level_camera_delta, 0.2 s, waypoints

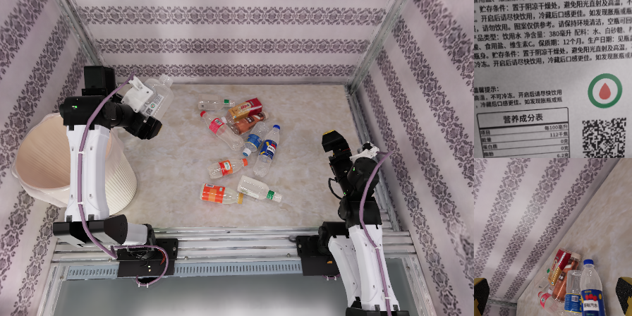R 310 687 446, -9 18 98, 51 85 -11, 93. L -258 614 479, 21 80 56, 83 16 -53, 81. Camera 950, 2 87 49, 100 -2 0

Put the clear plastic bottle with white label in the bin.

R500500500500500500501 L458445467510475499460
